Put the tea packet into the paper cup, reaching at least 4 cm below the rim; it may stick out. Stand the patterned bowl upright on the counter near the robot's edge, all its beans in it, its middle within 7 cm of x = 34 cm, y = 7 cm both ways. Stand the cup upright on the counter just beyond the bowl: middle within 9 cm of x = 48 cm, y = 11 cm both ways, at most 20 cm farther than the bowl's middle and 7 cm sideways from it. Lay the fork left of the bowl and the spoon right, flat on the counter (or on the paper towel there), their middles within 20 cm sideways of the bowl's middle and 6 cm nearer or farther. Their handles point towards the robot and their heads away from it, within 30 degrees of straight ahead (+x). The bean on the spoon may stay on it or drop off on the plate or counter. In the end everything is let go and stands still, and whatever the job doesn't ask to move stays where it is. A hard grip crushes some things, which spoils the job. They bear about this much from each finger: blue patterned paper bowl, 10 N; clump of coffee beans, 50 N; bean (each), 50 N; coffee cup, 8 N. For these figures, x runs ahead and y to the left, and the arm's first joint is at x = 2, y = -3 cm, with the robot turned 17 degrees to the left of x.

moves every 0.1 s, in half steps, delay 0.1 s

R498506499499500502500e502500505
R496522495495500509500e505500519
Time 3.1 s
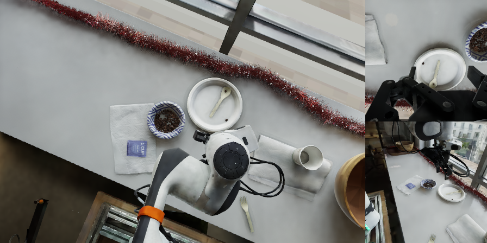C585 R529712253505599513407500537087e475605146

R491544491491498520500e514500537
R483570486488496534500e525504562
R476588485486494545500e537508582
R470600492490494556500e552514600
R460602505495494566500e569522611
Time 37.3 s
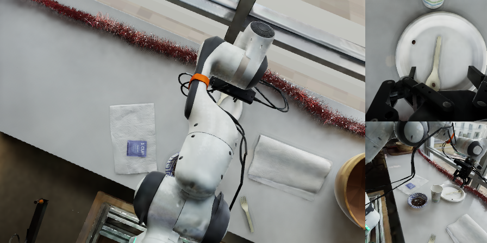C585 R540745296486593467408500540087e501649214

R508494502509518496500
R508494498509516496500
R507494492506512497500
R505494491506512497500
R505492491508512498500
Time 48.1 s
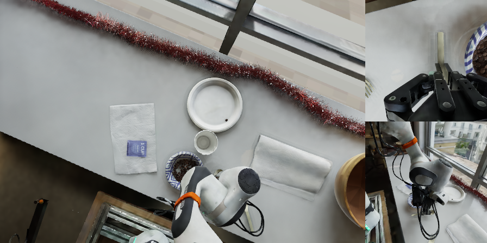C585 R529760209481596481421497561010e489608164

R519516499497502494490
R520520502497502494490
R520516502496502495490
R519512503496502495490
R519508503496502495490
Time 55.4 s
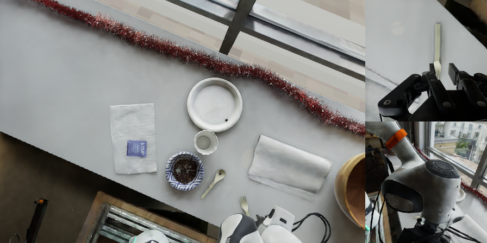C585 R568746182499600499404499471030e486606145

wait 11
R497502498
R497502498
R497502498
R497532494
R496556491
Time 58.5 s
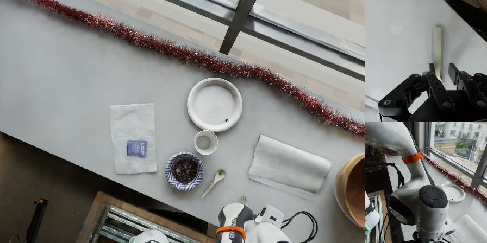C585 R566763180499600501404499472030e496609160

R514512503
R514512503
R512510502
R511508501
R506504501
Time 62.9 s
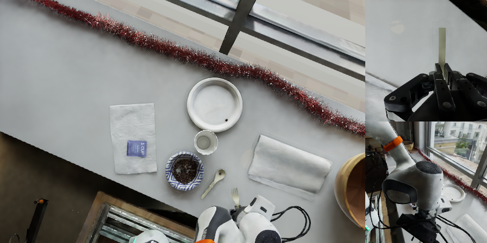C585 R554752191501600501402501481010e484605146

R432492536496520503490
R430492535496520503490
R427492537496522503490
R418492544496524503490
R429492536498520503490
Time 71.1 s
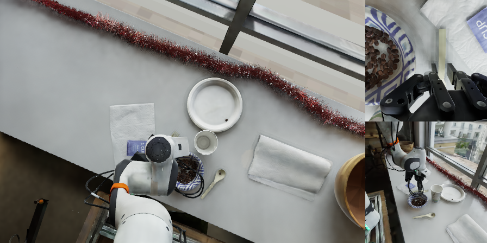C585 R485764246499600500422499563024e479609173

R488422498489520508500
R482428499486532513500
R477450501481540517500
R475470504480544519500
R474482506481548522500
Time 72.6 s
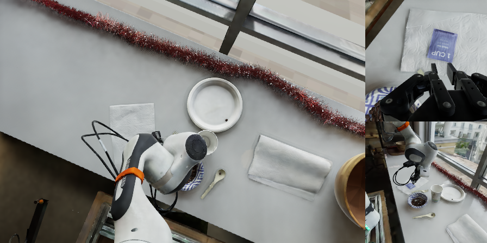C585 R472747243456589495481497598024e476606164

R486496504489536519500
R489498499489536519500
R489496496491538520500
R494498494492528514500
R498500495493518508500
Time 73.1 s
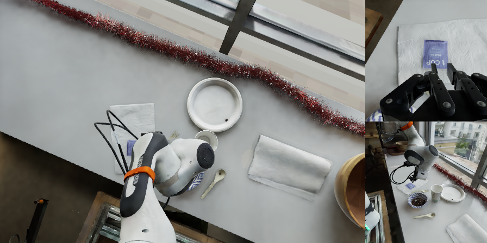C585 R469746245445583503500497600024e477606164

R503500495494510503500
R505498496494508503500
R505498496495506502500
R505498496495506502500
R505500496495506502500
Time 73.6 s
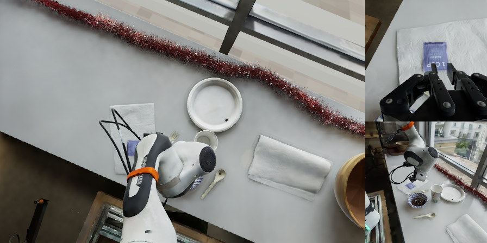C585 R469745244443582504504498600024e477606163

R504500497496504500500
hold
hold
hold
hold
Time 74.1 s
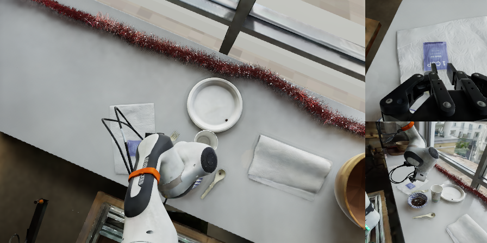C585 R469745244442582504507500600024e477606163

R501500498498498499540
R501500498498498499540
R501500498498498499540
R502500501500500500540
R488526505500498500534
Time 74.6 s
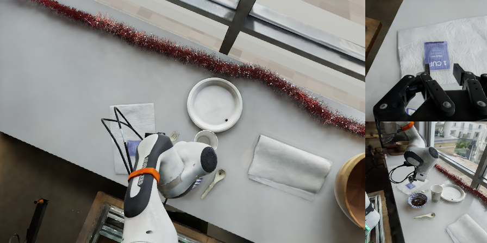C585 R469745244443582504507500600050e477606164

R478550506500496500525
R470570509500496500516
R468580512503496499507
R474570513
R481564514
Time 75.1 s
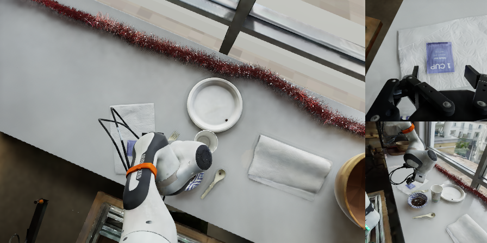C585 R466751243443582501505502600079e478607168

R486556517
R488550518
R487546520
R488542521
R488540521
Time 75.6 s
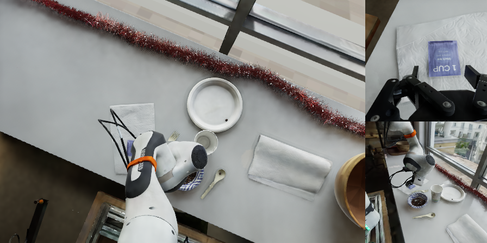C585 R464758242443582501505502600080e481609173

R490540522
R491540520
R491536520
R494532519
R494526519
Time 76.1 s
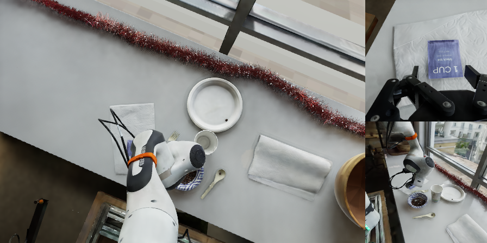C585 R462761242442582501505502600080e482611177

R497522519
R497522519
R495520518
R495520513
R498514508
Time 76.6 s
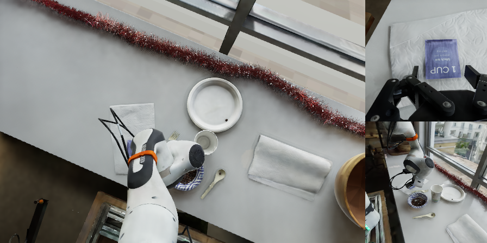C585 R462762244443582502505501600080e482611178

R500508504
R501502503
hold
R502496501
R501496498
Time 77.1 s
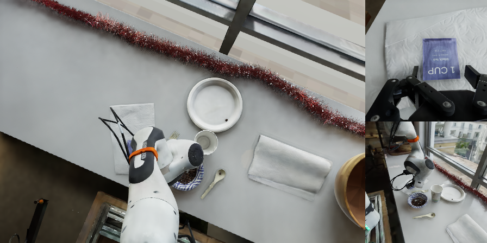C585 R462764245443582503504500600080e483612181

R501496498
R502496497
R501496498
R502496497
R502496497
R501496498
R501496498
R501496498
R502496497
R500498496
R500498496
R500500496
R500500496
R500500496497500501460
R500500496497500501460
R500498496497500501460
R499498497497500501460
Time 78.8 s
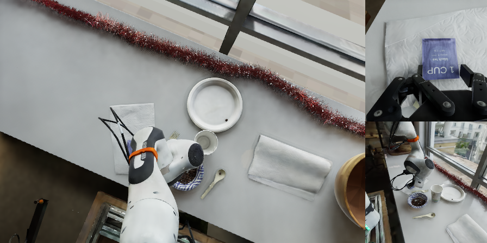C585 R462764245443582503504499600065e483612180

R499498497497500501460
R499498497497500501460
R504456497498500499460
R508412498497498496490
R526390503501500487490
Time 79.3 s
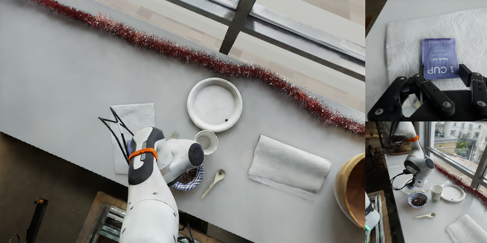C585 R462762245443582502504501600063e482611178

R542382503502502476490
R564384501500504463490
R580390496498504453490
R590394499499506449490
R595396502500506447490
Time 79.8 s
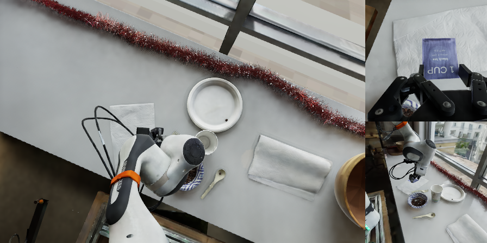C585 R473742247459591501505501600063e473606160

R594404504498506446490
R595410507498504446490
R590424511497504448490
R586434518496504450490
R563452519498502462490
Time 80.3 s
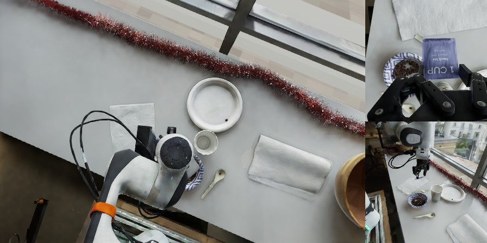C585 R492726246494600501509500600063e463605145

R563462523497502464490
R571466525495500460490
R554472526495500468490
R560476529496500466490
R568478531496500461490
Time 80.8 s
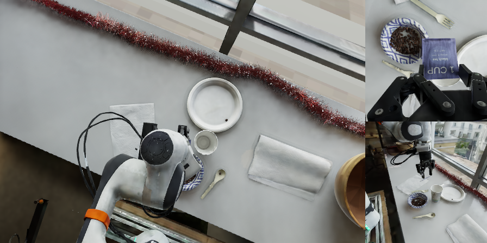C585 R506720246521598498513500599063e458606144

R551482531496498470490
R548488533498498471490
R543492538497498473460
R545494539497498473460
R528500541498496483463
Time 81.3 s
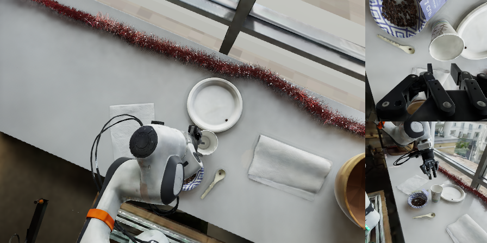C585 R519716246544590494515500599032e456606147

R500500500500500500472
R500500500500500500482
R496500503500498500492
R493500508
R489502512
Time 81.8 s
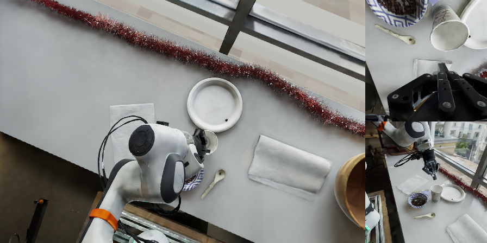C585 R523715244549587491518499598000e455607148

R488502514
R487502516501494503500
R489502517501494503500
R489502517501494503500
R491502516
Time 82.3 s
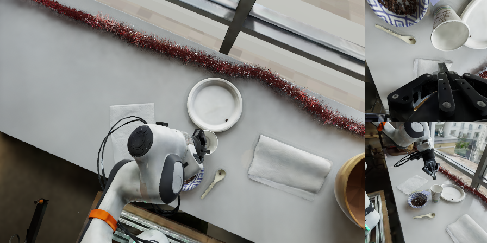C585 R523715244550586492518499598000e455607148

R495500513
R498500512
R499500511
R500500509
R499502506
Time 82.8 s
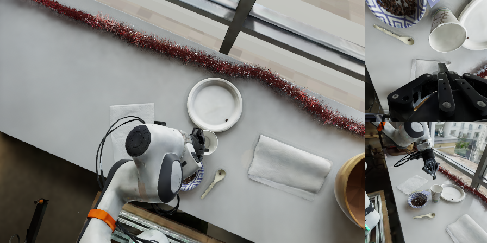C585 R522715245550586493516499599000e454607148

R498504503
R499504502
R499504502
R499504502
hold
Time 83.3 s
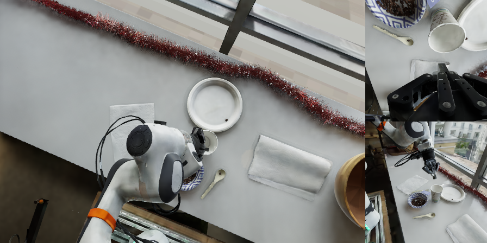C585 R522715246549587493516499599000e455607148

hold
hold
hold
hold
hold
R494502503502486508540
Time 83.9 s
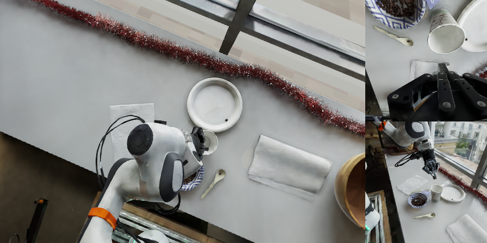C585 R522716246549587493516499599000e455607148

R488504509502472517540
R483508511503462524540
R478510506503456527540
R473512503502454529540
R471514502501452528540
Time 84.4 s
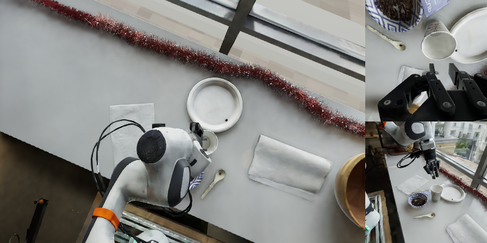C585 R520716250538593502497499600035e457606147

R469514503499452527538
R468516505496452528529
R467518507495452529520
R467518509493452528510
R470516513491452529500
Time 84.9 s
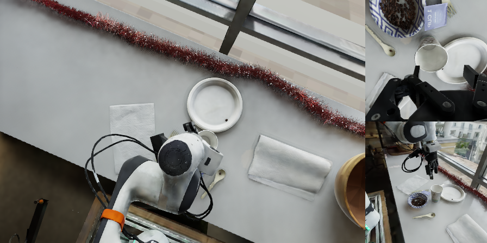C585 R515717252519598510468496595077e463605145

R469514515489452528500
R467512514484452530500
R467512514482452529500
R467512514480452528500
R469512515478452527500
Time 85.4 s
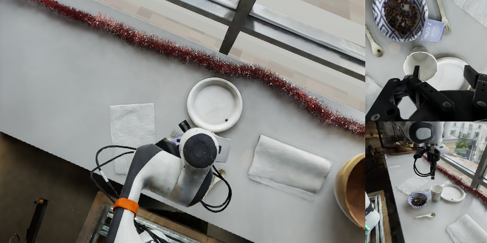C585 R511719254500600508441494581077e470605149

R469512515477452526500
R469510515474452527500
R469510515472452526500
R471510516471452523500
R473512515470452522500
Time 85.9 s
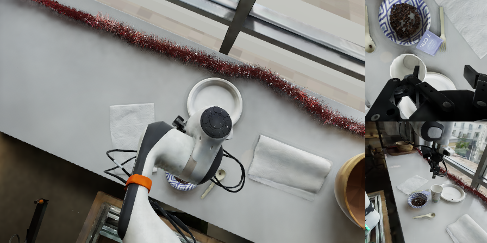C585 R506721257486599493420493560077e477606160

R476516514469452519500
R479520513466452516500
R484524512466450511500
R486528513464450507500
R487532511463448505500
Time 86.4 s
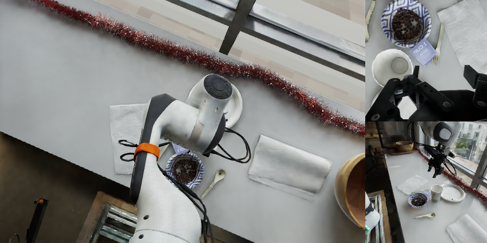C585 R501724260478594472407489535077e484610174

R489536512461450504500
R491540511462450502500
R493546512462450499500
R496548511463450496500
R495552513463450493500
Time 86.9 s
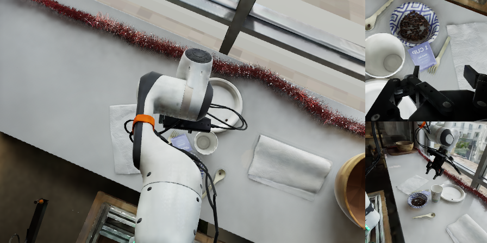C585 R497732262486585449401488506077e488619191

R497552514464452491500
R500536512472464489500
R503532511475468488500
R509524509477470487500
R510518508480472487500
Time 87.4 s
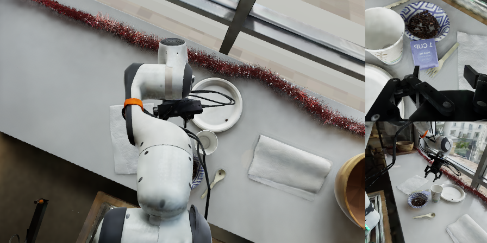C585 R494742263502576435402488483077e489630204

R508514507482476488500
R506512506484478487500
R509508505484480487500
R509506505487482486500
R507506504487482486500
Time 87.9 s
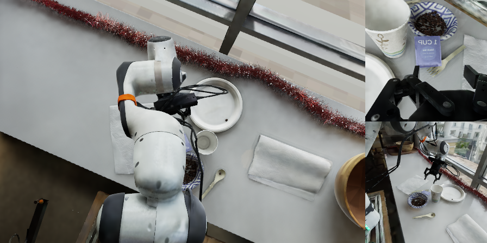C585 R493747264511571430405487472077e487637210

R507506504487482486500
R508500502489486487500
R511496501491490488500
R512490502493494487500
R513486501495494488500
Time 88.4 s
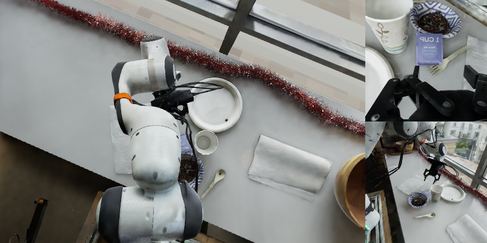C585 R493749265517567428407487466077e485640213

R513486501495494488500
R513486498495494488500
R509490500496496491500
R504496500498498492500
hold
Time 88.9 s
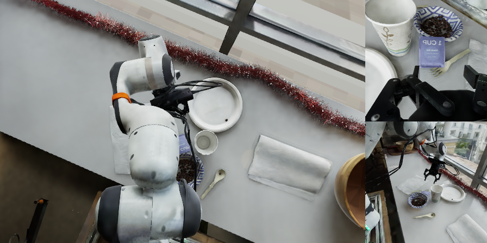C585 R494748265521566427407490464077e485641214

hold
hold
hold
hold
hold
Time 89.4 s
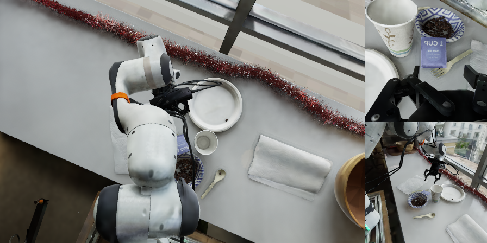C585 R494748265522565427407491464077e484641214

hold
hold
R506520481503500502500
R515540465506502501500
R522554453508502502500
R525558447511500501500
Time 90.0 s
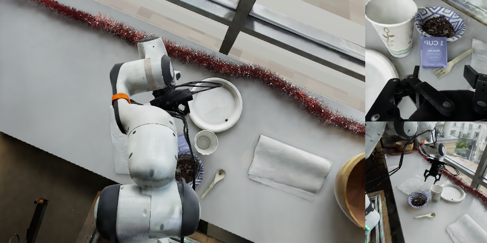C585 R495750264522565427407492465077e484641214

R521540454511500501500
R514528458509498500500
R510516462509498500500
R508514465509498500500
R509512468507498499500
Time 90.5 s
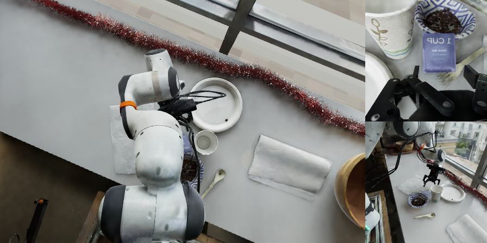C585 R498759258521566428406492466077e487640213

R509512471506498501500
R508512473506498501500
R510512474506498501500
R510512474508498502500
R508508477509498500500
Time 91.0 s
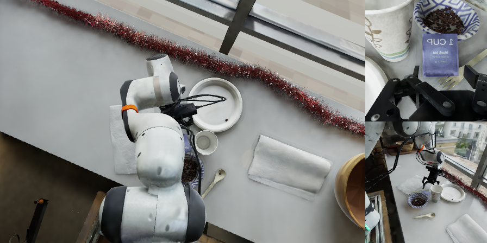C585 R499762255521566428406492465077e487640213

R506502481507498499500
R504498484507498499500
R503496486506498501500
R502496488506498501500
R502496488506498501500
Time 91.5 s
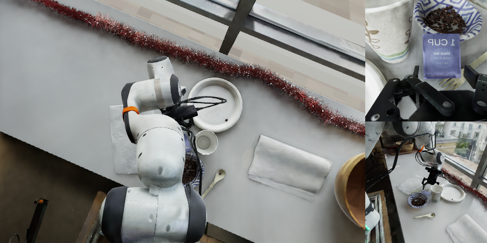C585 R499763254521567428406493465077e487639212

R503494486
R502496485
R501500487
R499504490
R497504496
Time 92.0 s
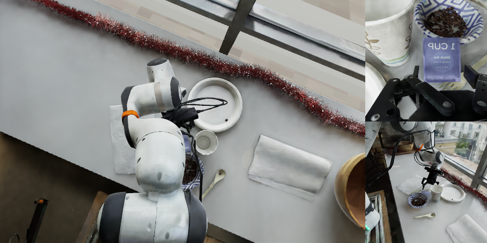C585 R500762253522569430407494465077e487636210

R497504501
R500502504
R499502506
R499502506
R499502506
R499502506
R500502504
R500502504
R500502504
R500502504
R501502503
hold
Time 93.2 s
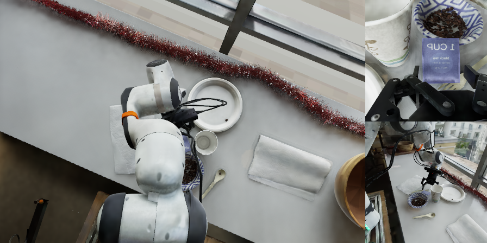C585 R500762252522569431407494464077e487636210

hold
hold
hold
hold
hold
hold
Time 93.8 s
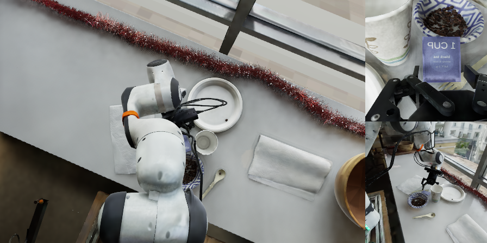C585 R500763253522569430407493464077e487636210

hold
R501496498500500500460
R501496498500500500460
R501496498500500500460
R499496497500500500460
R499496497500500500460
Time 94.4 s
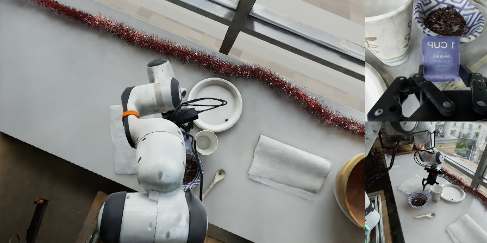C585 R500763253521569431407493465063e487636210

R499496497500500500460
R487458502502500501460
R475418509505500503490
R472382501522500510490
R476358489537502516490
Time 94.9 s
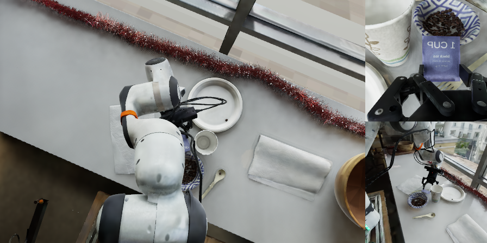C585 R498758254522569431407493464063e487634207

R486358467546502521490
R497370452554502523490
R505396446558502523490
R509418448559502521490
R514440455559502521490
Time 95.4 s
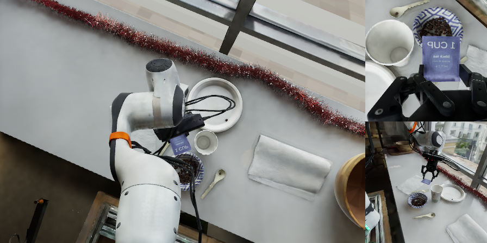C585 R498734254512587452408492462063e483615184

R517454466559502521490
R523466476562504521490
R528474483562504521490
R531478490560504520490
R533480493560504520490
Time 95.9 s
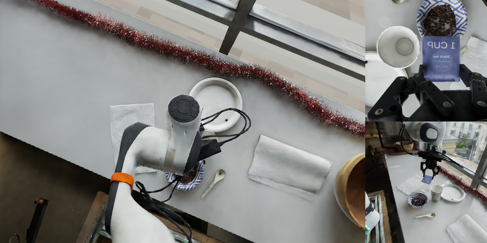C585 R502726252499599484409492460063e475606160

R534480496558506519490
R535480499559506517490
R537478500559506517490
R536478502559506517490
R533476502559506517490
